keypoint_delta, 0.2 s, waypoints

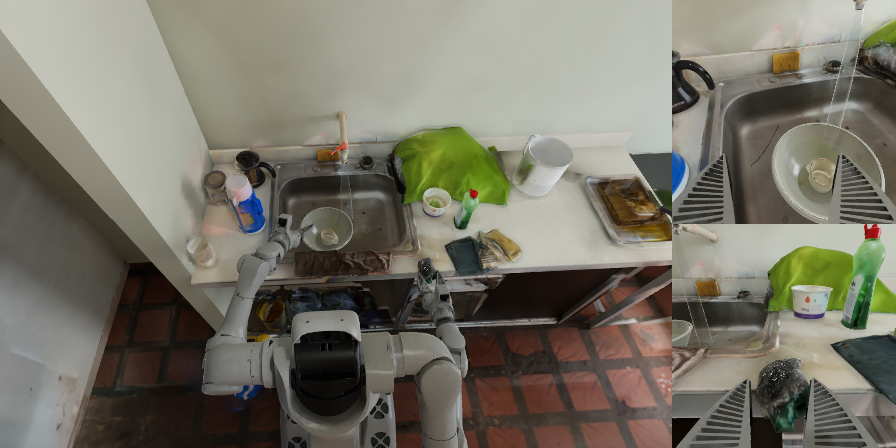R 335 1325 643, -4 36 93, 100 -1 4, 64. L -182 1229 826, 18 58 79, 97 1 -23, 118. Camera 1342, -2 83 56, 100 2 0

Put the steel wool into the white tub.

R502500496495500500505500500 L480477493504505492496507496
